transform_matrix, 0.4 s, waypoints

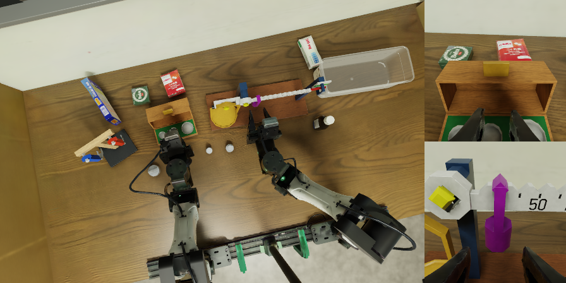R 452 -39 165, 99 -5 -14, -5 -100 1, 42. L 458 247 120, 93 6 -37, 6 -100 0, 17. Camera 330 135 935, 9 -1 -100, -22 -97 -1
right matrix: 0.140 -0.051 0.989 0.452 0.000 -0.999 -0.051 -0.039 0.990 0.007 -0.140 0.165; gripper: 0.042
left matrix: 0.373 0.060 0.926 0.458 0.022 -0.998 0.055 0.247 0.928 0.000 -0.374 0.120; gripper: 0.017

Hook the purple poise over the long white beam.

right matrix: 0.141 -0.054 0.988 0.485 -0.003 -0.999 -0.054 -0.042 0.990 0.004 -0.141 0.161
left matrix: 0.374 0.060 0.925 0.458 0.022 -0.998 0.056 0.247 0.927 0.000 -0.375 0.120
